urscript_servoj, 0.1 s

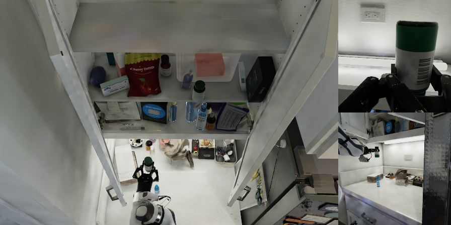R joints -4 -24 29 -138 -115 138 133, 574 165 371, 97 -25 4, 25 97 1, 49. Camera -41 146 1744, 56 -8 -83, -13 -99 1
servoj([-0.0733, -0.4267, 0.5129, -2.4126, -2.0036, 2.4111, 2.3171])
rq_move(113)

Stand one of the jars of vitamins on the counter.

servoj([-0.0207, -0.3595, 0.6393, -2.5355, -2.0139, 2.2263, 2.4513])
rq_move(230)
